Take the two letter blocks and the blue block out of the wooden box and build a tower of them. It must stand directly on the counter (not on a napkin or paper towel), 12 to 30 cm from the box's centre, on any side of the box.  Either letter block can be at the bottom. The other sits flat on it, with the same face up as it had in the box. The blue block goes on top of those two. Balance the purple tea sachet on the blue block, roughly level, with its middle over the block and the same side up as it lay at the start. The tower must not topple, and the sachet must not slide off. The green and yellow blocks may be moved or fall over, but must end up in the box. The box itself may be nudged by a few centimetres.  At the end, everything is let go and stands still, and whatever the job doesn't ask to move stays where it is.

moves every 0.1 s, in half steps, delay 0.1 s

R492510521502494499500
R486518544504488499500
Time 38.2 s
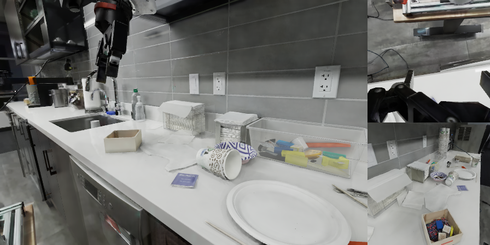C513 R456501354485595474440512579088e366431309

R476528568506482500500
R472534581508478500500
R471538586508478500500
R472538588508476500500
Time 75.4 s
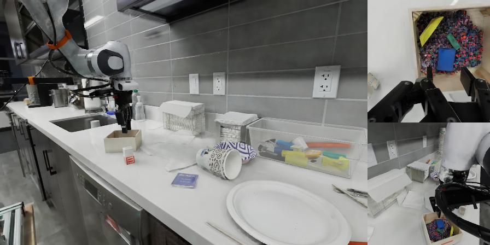C513 R436553443499600503506497600042e397430345

R494500521493514498500
R496502516491512498500
R497502511491510498500
R500502506491506498500
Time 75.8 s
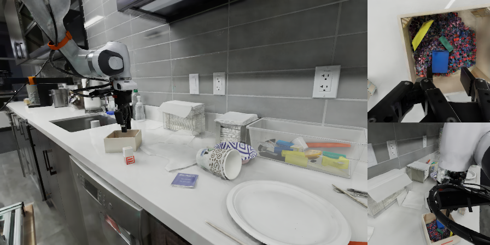C513 R435553446499600503511497599042e397431346

R501502502493504498500
R502500499493504498500
R501500498493504498500
R502500499494502500500
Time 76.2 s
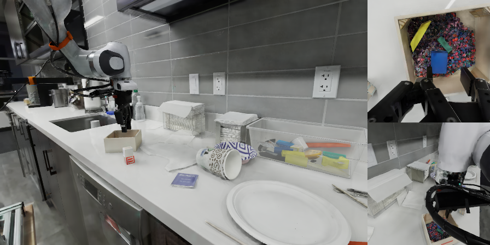C513 R435553446500600502512498599042e398431347

hold
hold
hold
hold
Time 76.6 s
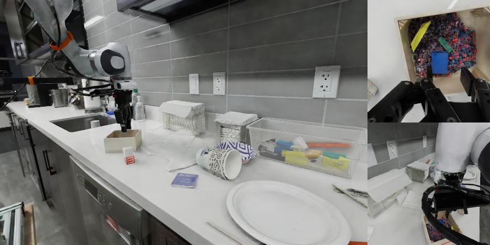C513 R435553446500600500513500599042e399431348

hold
hold
hold
hold
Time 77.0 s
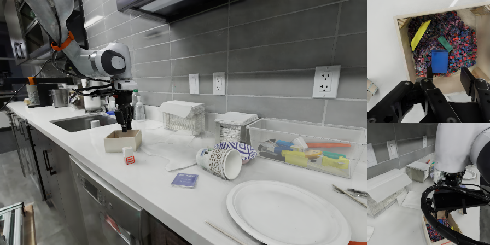C513 R435553446500600499513501599042e399432348

R503518503502498499500
R506536507502494499500
R507554508502494499500
R507562510502494499500
R505556509
R503548510
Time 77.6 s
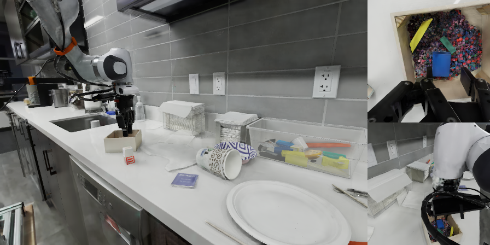C513 R436559446500600498511502599042e401433351

R503538510
R502530508
R502526508
R502522506
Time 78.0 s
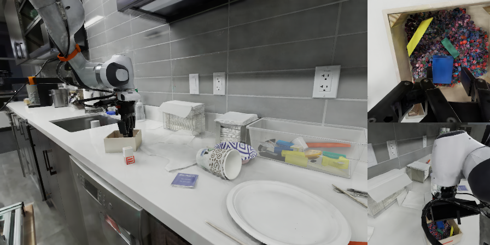C513 R436565446499600497510503599042e404435354

R499522502
R498520499
R497518497
R497514497
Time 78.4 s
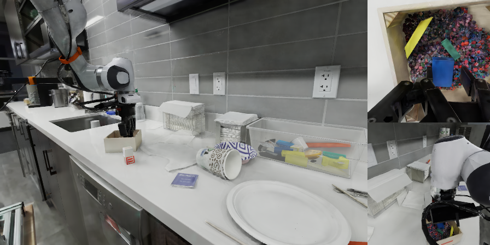C513 R436567447499600497510503600042e405435355

R497510497506502498500
R498508499506502498492
R498506499506502498492
R498506499506500498494
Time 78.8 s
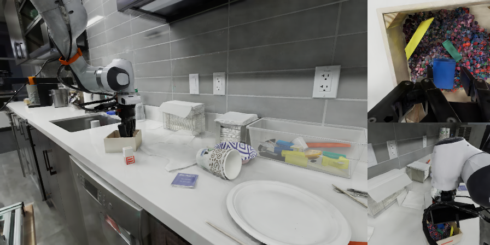C513 R436568446499600497510503599038e405435355

R498506499
R499504496
R499502496
hold
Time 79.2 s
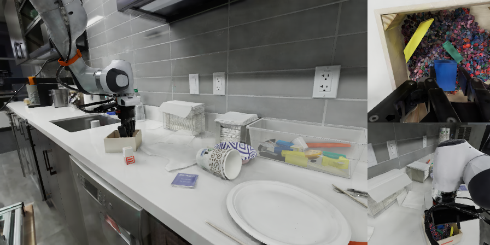C513 R436569446499600499510501600034e405435355

R501494498
R501494498
R501494498
R499494498
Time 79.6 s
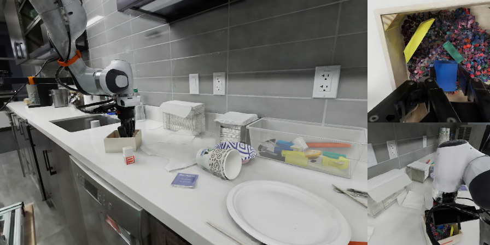C513 R436569446500600500510500600034e405435355

R499496498
hold
hold
hold
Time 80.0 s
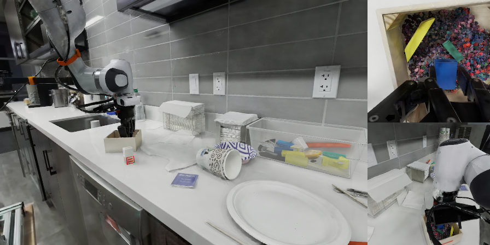C513 R436569446500600500510500600034e404435355

hold
R499500498498500501465
R500500500498500501465
R500500500498500501468
R500500500498500501472
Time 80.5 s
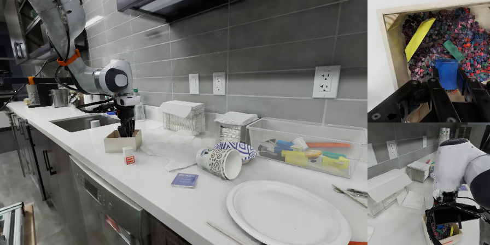C513 R436569446500600500510500600028e404435355

R500500500498500501472
R500500500498500501472
hold
hold
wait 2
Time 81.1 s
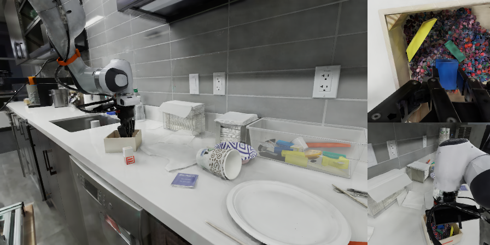C513 R436569446500600500510500600028e404435354

R501476504
R501450504
R501424502
R498404501
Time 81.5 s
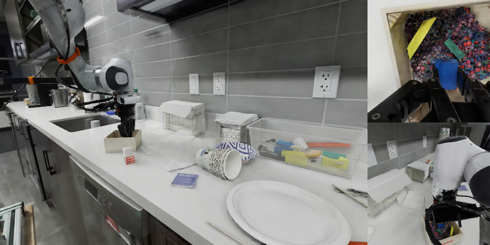C513 R436566446500600498510502599028e403434353

R501404481502486501490
R503410461502472501490
R510438436502462501490
R515464416502456501490
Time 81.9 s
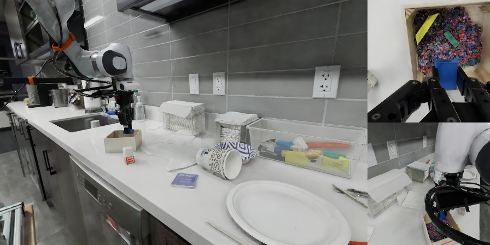C513 R437553444501600498504502600028e398431347

R516488401502454501490
R519498394502452501490
R519500394504452501490
R519500396506452500490
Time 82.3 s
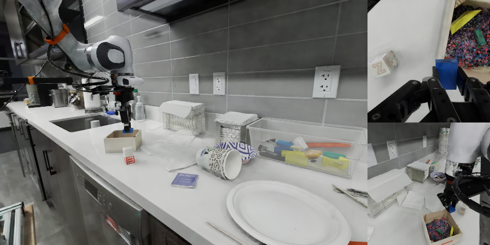C513 R441550431500600497482503598028e393429339

R520500398506452500490
R518502407508454500490
R515502431508464500490
R511508445510472497490
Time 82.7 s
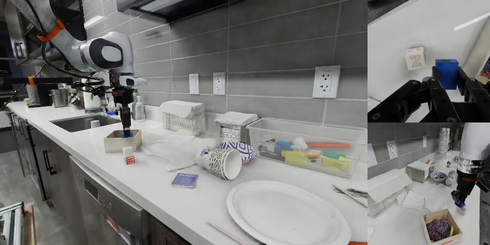C513 R444550417499600496460503592028e389427332

R510514457510476497490
R510518464510478497490
R509518468508482498490
R509514474508486498490
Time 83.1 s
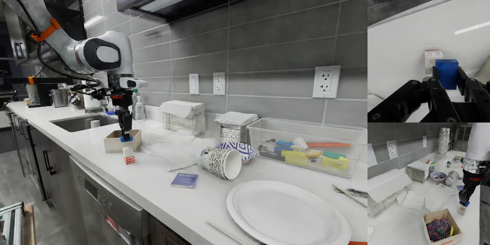C513 R445552410499600496450503587028e386427328

R508514485508490498490
R508516491510492497490
R507518496510494497490
R506522498508496498490
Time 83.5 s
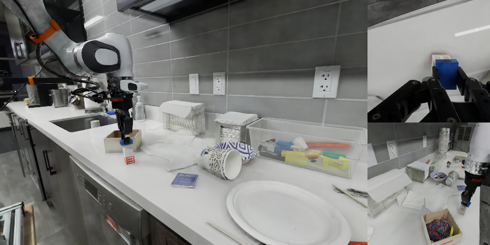C513 R446554407499600496447502585028e386427327

R506522498508498498490
R507518502508498498490
R507514504508498498490
R507512504506498498490
